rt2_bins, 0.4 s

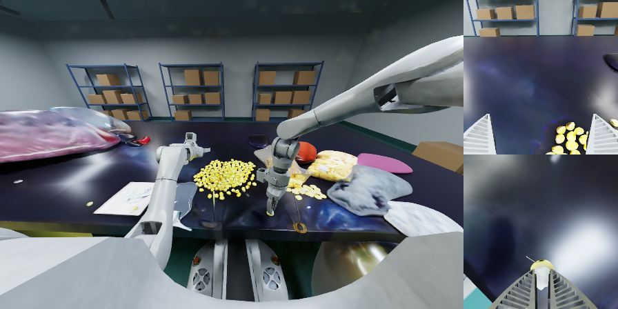R 180 -169 25, -1 0 -100, 71 -70 -1, 15. L 521 230 189, 92 -1 -40, -1 -100 -1, 119. Base. Camera -244 24 566, 88 -1 -48, -1 -100 -1

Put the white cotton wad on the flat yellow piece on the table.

0 130 129 126 128 127 129 175 128 128 128 128 128 128 3 128 128 128
